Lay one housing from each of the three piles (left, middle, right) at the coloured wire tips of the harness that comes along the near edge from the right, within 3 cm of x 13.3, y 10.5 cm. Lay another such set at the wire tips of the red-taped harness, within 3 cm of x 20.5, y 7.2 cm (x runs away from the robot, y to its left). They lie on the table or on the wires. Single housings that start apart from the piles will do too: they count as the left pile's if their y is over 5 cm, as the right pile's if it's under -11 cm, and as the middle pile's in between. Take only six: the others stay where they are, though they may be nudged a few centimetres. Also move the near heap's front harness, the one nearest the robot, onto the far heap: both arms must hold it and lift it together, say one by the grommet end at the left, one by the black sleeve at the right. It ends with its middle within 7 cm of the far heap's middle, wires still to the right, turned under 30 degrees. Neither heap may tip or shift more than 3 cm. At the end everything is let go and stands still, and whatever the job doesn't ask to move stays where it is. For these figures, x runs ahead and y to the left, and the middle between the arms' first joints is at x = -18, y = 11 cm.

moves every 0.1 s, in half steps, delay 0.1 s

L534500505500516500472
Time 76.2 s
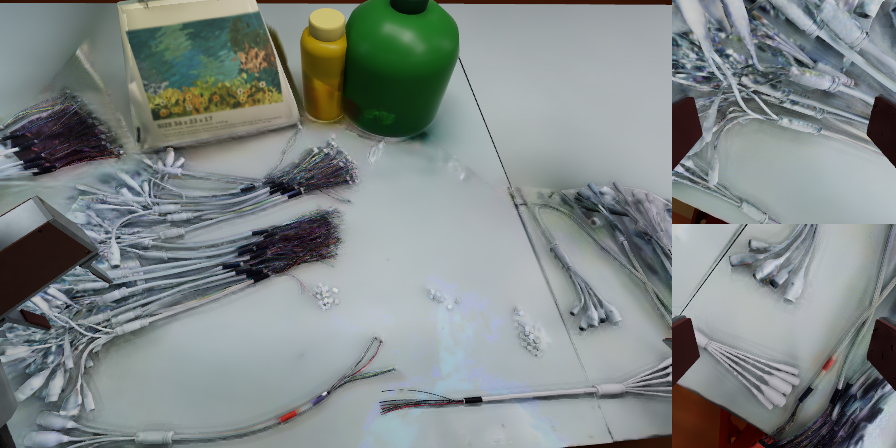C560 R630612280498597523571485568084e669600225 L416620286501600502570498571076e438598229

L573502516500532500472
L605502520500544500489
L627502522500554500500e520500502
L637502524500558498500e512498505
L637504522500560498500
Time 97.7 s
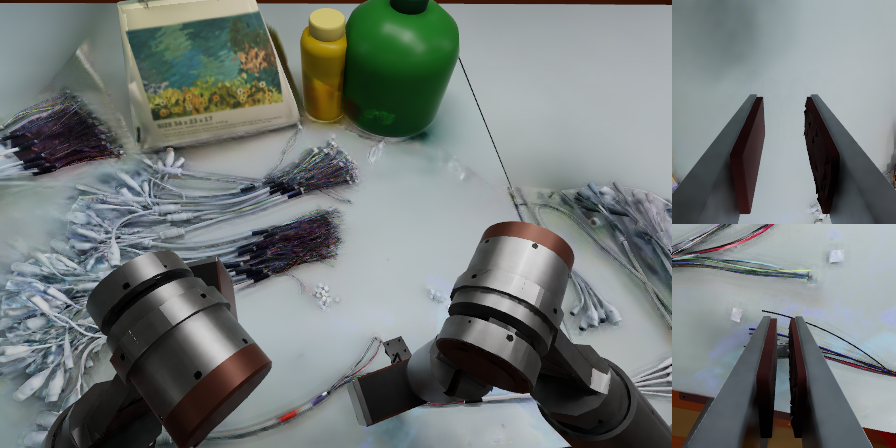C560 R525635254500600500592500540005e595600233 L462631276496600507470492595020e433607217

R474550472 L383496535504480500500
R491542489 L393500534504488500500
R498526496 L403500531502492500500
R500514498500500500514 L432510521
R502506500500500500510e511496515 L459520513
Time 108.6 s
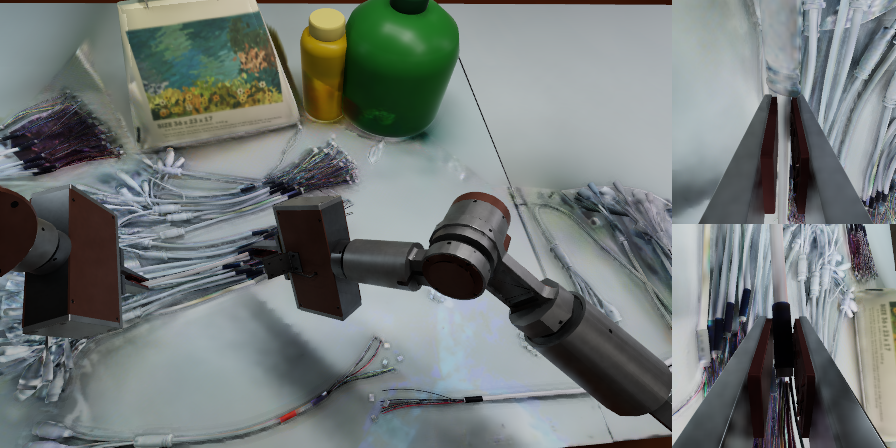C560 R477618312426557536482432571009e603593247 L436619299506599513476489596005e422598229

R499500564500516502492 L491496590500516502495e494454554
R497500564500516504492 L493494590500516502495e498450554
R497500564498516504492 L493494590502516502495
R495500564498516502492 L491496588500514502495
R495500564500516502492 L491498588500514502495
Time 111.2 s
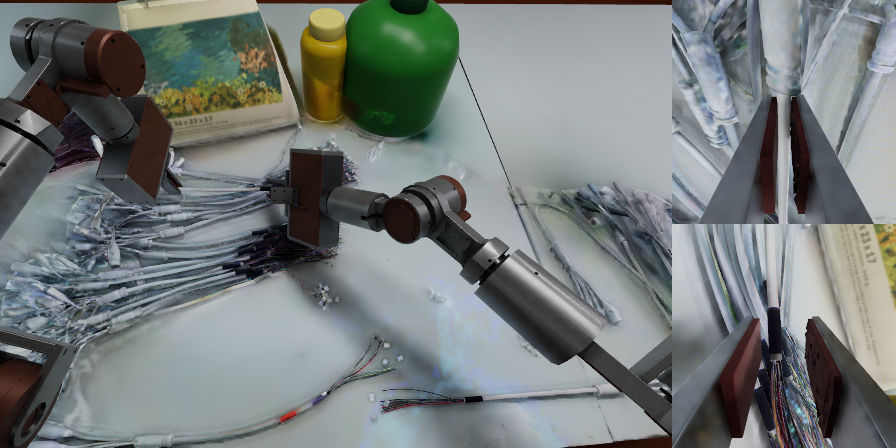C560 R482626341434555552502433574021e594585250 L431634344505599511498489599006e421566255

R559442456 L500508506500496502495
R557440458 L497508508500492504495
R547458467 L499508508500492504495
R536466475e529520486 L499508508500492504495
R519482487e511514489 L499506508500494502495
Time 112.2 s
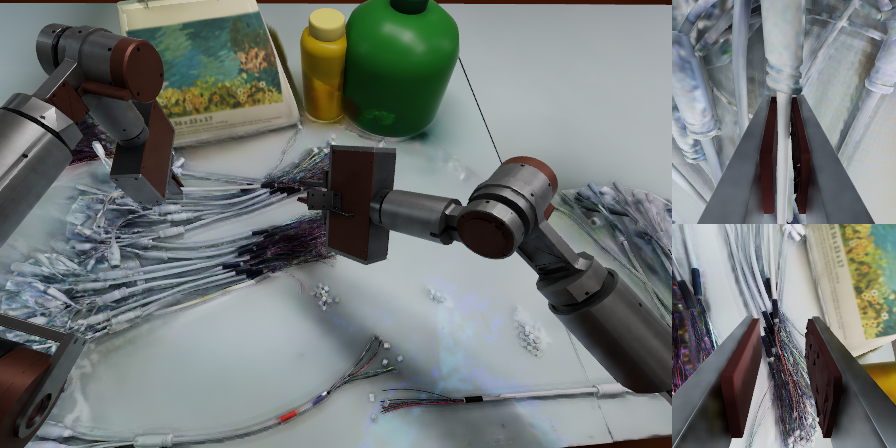C560 R494613332435555552502432574021e609594247 L430637347501599510491490599006e423563257

L502500500500500500514
L500500500500500500514
L500500500500500500506
hold
L500478498
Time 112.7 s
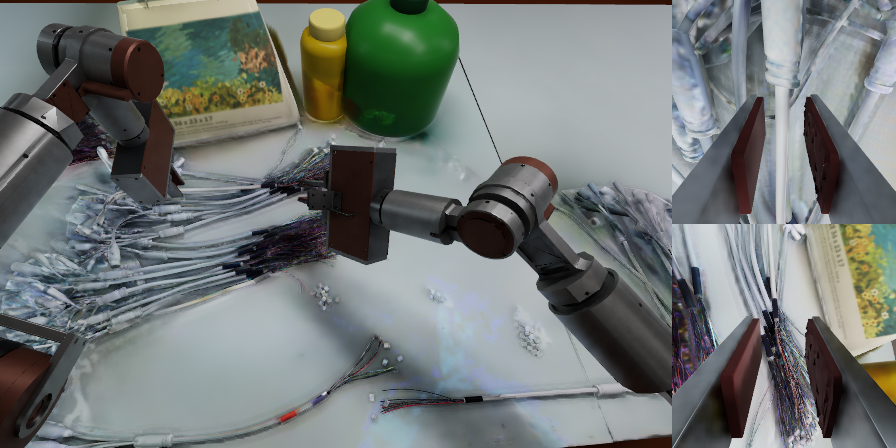C560 R494613332435555552502432574021e609594247 L431637347501599510491490599019e423564257

L500454496
L499436484
L502424474
L501430462
L503434454
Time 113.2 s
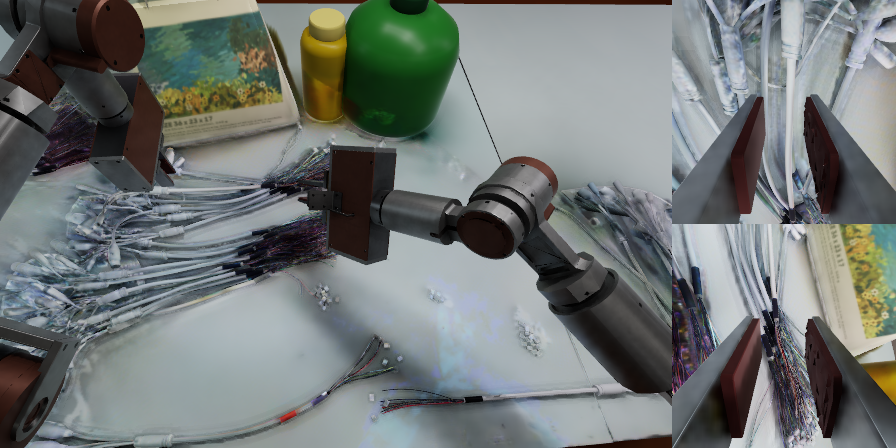C560 R494613332435555552502432574021e609594247 L432618340501599511491490599019e421566255

L503452458
L501468466
L501482482
L500496496
hold
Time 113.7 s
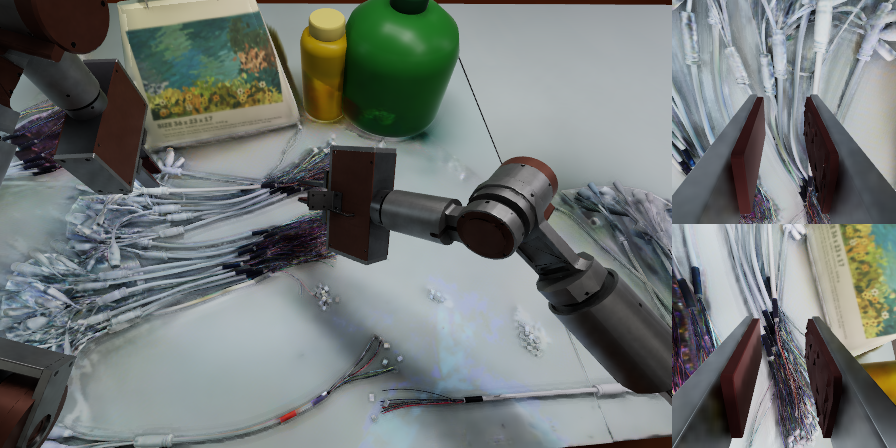C560 R494613332435555552502432574021e609594247 L432612334501599511491489599019e420570253

hold
hold
hold
hold
hold
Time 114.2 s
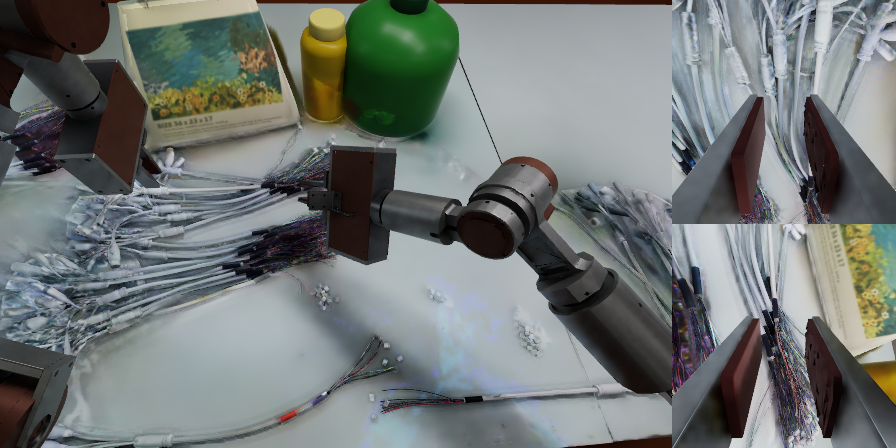C560 R494613332435555552502432574021e609594247 L432612334501599511491489599019e420570253

hold
hold
hold
hold
hold
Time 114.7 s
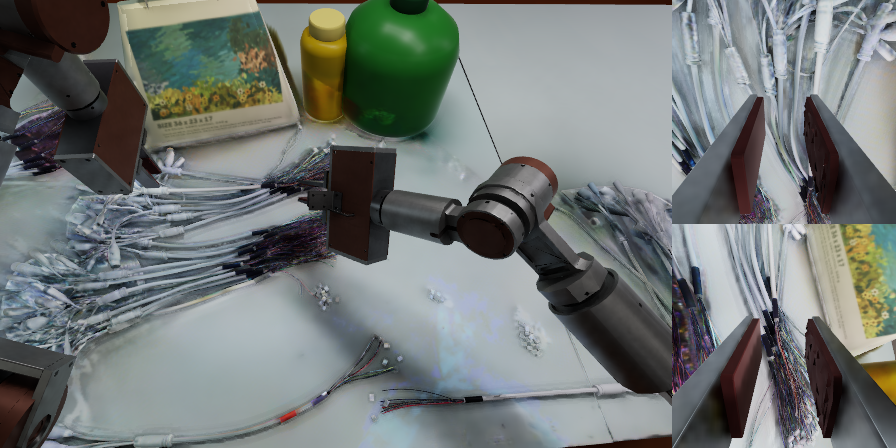C560 R494613332435555552502432574021e609594247 L432612334501599511491489599019e420570253

hold
hold
hold
hold
hold
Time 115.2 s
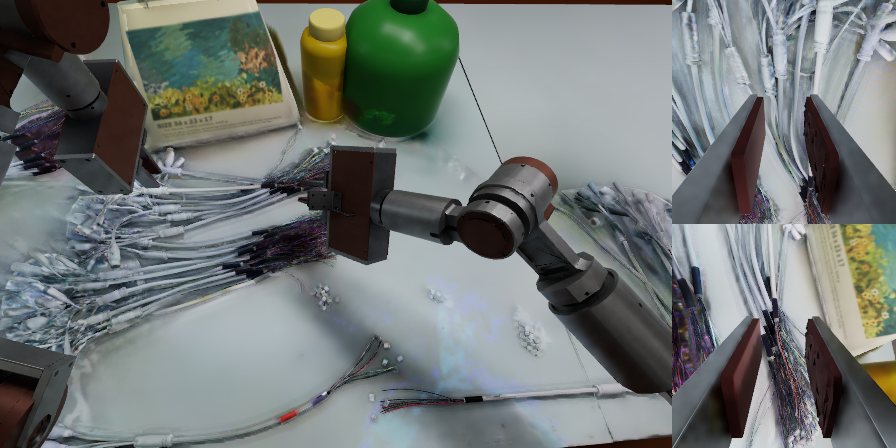C560 R494613332435555552502432574021e609594247 L432612334501599511491489599019e420570253

done
